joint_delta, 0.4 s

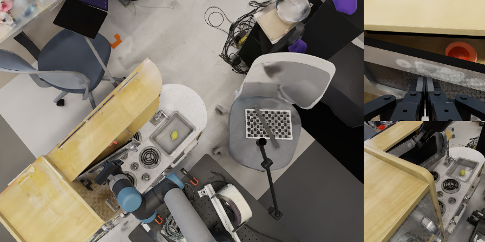R joints -185 -78 123 -179 -81 -9, 618 113 390, 69 8 -72, 12 -99 0, 1. Camera 363 -111 1483, 16 -14 -98, -69 -73 -1

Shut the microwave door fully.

R514539459491467537499
